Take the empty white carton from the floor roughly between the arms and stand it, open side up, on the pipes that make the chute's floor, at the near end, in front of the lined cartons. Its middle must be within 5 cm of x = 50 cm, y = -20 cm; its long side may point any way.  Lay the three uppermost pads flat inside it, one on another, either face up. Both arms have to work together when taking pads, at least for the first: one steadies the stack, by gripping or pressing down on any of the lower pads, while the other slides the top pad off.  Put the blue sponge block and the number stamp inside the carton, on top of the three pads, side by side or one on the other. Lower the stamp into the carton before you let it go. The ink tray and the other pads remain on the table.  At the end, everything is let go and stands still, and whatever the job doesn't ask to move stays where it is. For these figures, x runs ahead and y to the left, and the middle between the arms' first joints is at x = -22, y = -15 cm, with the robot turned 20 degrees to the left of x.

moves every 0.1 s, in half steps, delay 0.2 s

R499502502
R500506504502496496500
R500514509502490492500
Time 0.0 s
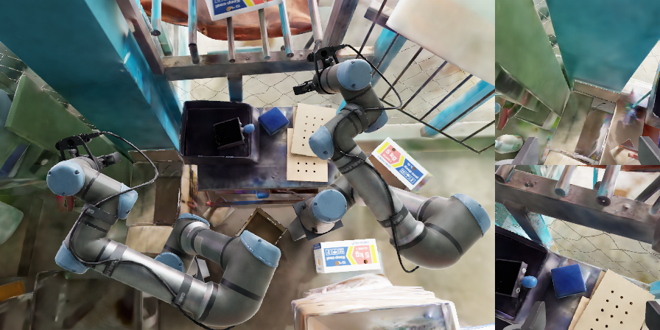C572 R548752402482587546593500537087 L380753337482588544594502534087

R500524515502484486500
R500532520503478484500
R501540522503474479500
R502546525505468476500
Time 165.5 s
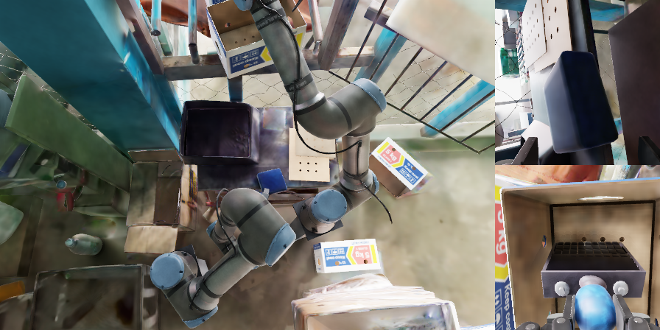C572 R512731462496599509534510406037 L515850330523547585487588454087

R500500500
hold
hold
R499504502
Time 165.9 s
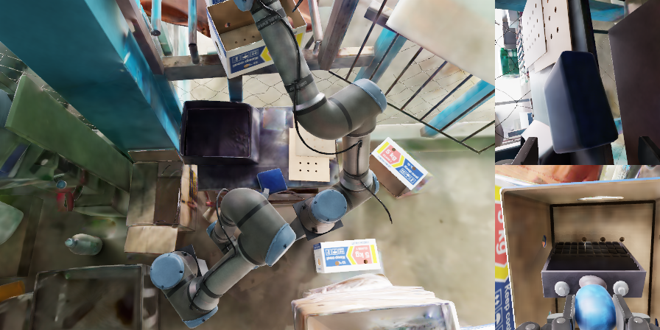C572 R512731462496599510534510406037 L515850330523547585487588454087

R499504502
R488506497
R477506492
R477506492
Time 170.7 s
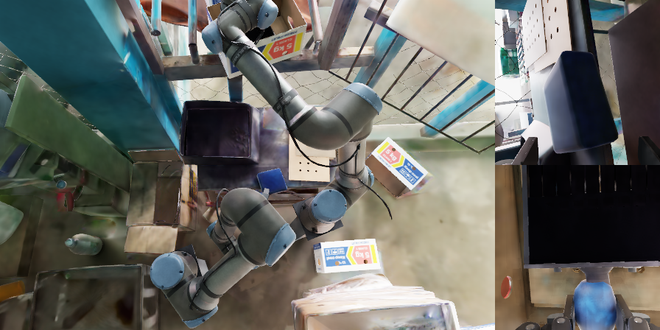C572 R485762452498600505534505406037 L515850330523547585487588454087

R500510500
R502508501
R502508501498500499490
R503508499
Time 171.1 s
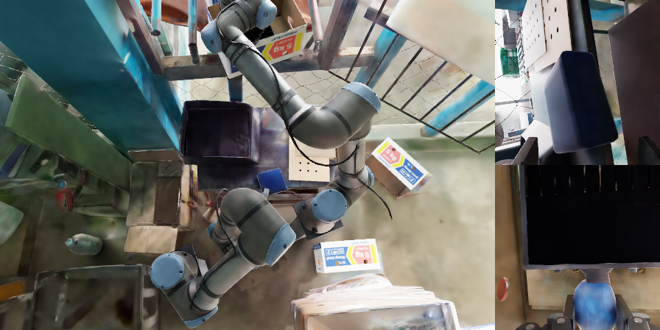C572 R485764452499600503534504406037 L515850330523547585487588454087

R501508498496502498490
R501508498
R500506500
R502508501497500501490
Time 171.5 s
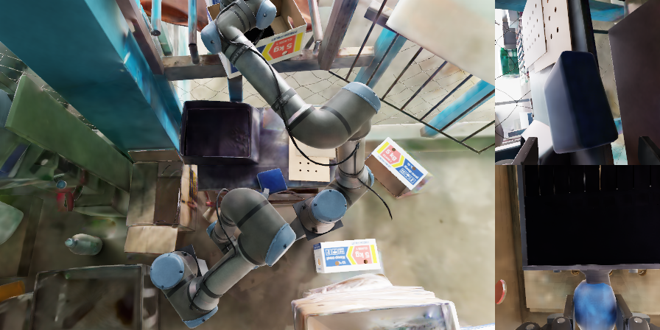C572 R485765452500600502534502406037 L515850330523547585487588454087

R502508501
R502510501
R500508500496500498490
R500508500
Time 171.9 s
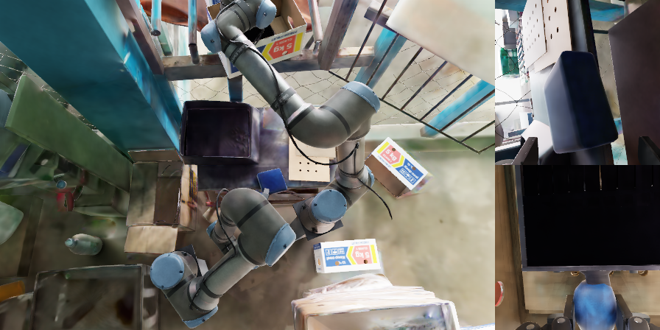C572 R485766452499600501534501406037 L515850330523547585487588454087

R500506500
R500504500
hold
hold
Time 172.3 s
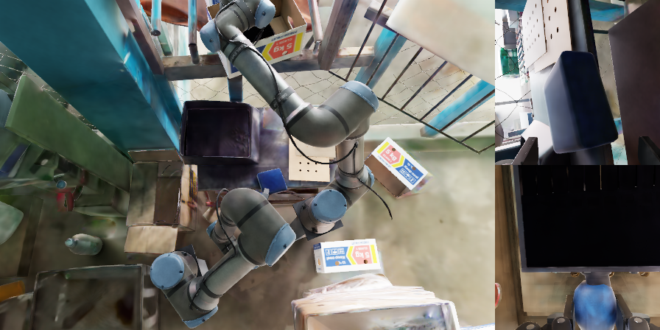C572 R485766452500600500534500406037 L515850330523547585487588454087

hold
R500502500500500500517
R500502500500500500517
R500502500500500500517
R500500500500500500512
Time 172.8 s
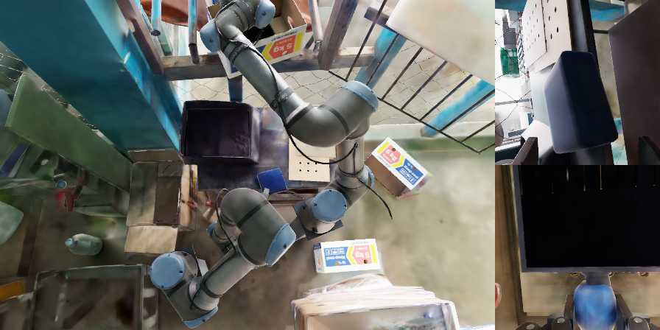C572 R485767452500600500534500406039 L515850330523547585487588454087

hold
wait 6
R504476500
R508452502
R514424504
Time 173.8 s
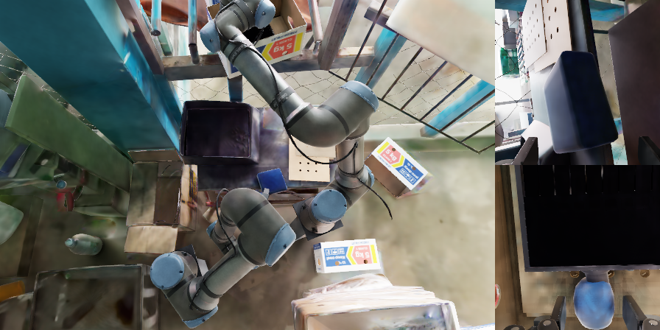C572 R485767452500600500534500406054 L515850330523547585487588454087

R515416505
R518406504505500503500
R521404503510500502500
R526400501517500506500
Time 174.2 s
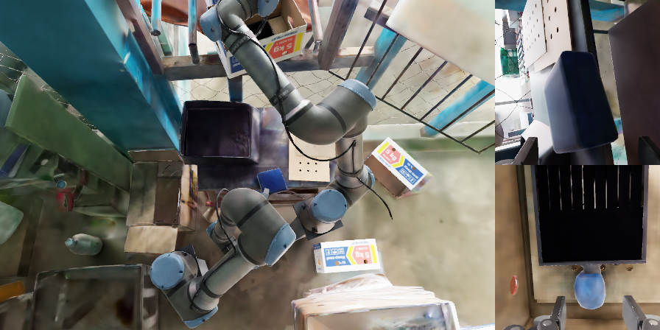C572 R487753452500600500534500406054 L515850330523547585487588454087

R529390500521500507500
R527402499521500507500
R524410500519500507500
R516448499509500504500
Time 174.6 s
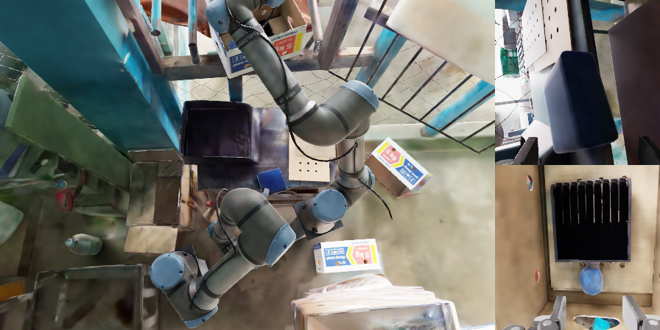C572 R491736453496599510534511406054 L515850330523547585487588454087

R507474499
R503496499
hold
hold
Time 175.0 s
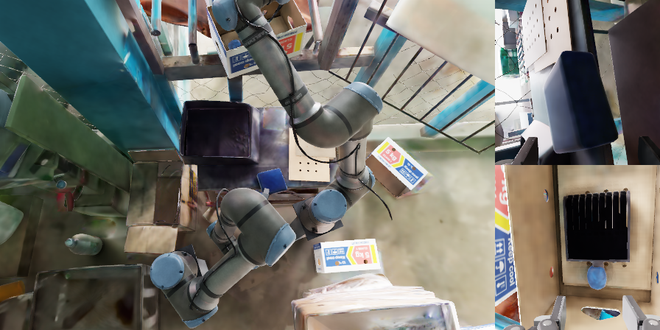C572 R494727453494599516533517407054 L515850330523547585487588454087

hold
R505494494
R520480476504500500500
R546462449507500499500
R572446421510500498500
R594438398511500496500
R613440380513500495500
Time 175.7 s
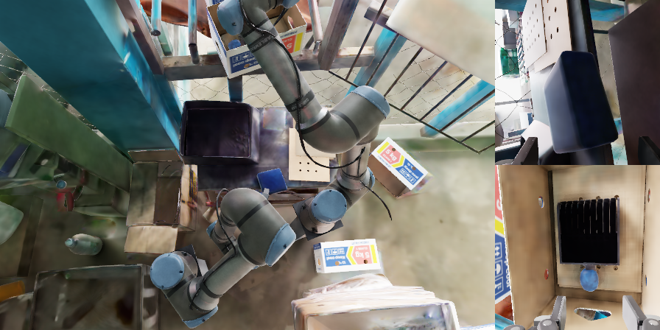C572 R499723447495598518533519408054 L515850330523547585487588454087

R629448366515500496500
R640464360517500497500
R647482359516500499500
R646500365517500497500
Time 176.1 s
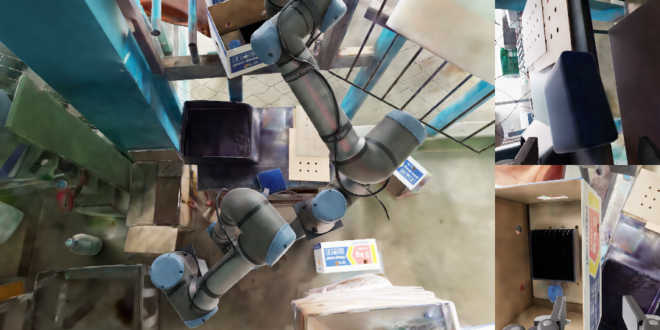C572 R520713425497597526534525409054 L515850330523547585487588454087

R642518374516500499500
R628532390514500498500
R614540405512500499500
R592540426512500499500
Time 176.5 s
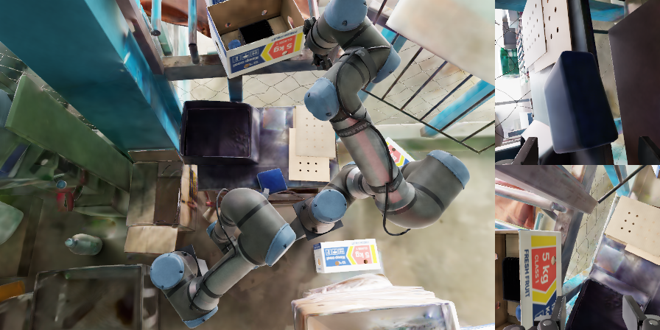C572 R546714401499593536535534413054 L515850330523547585487588454087

R570536444510500498500
R541524468507500499500
R519510487
R505502498
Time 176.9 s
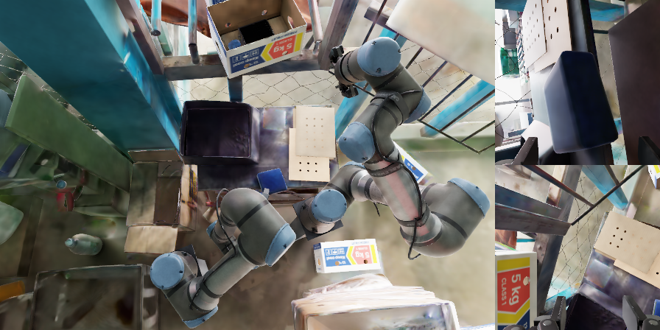C572 R562721388500591542535539415054 L515850330523547585487588454087

hold
hold
hold
L509512524
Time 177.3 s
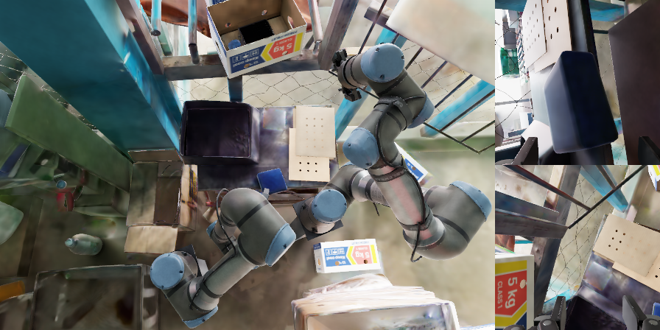C572 R563721387500590543535540415054 L515850330523547585487588454087

L522534566
L525544584
L514530555
L503512517
hold
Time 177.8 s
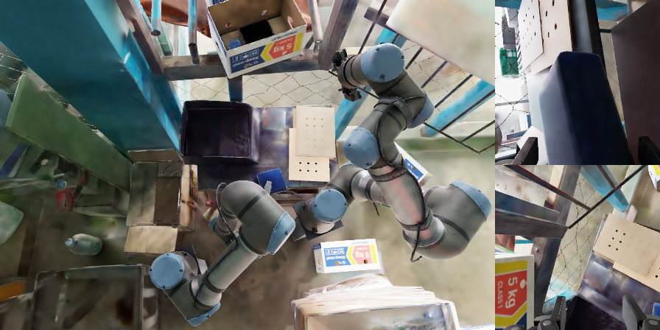C572 R563721387500590543535540415054 L518855340523547585488588455087

hold
hold
hold
L499480497500500500488
L500458496500500500488
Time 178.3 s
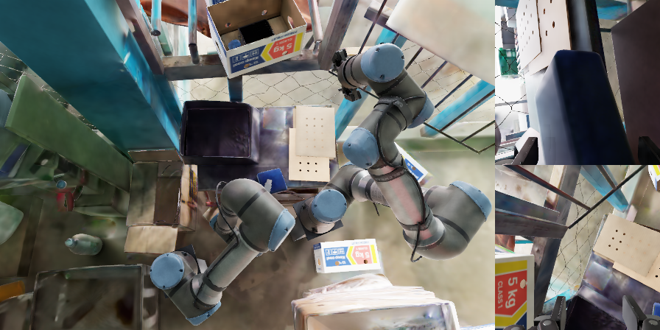C572 R563721387500590543535540415054 L518856341523547585487588454087

L498440495500500500477
L498440495500500500487
L498440495500500500477
L498440495501500498487
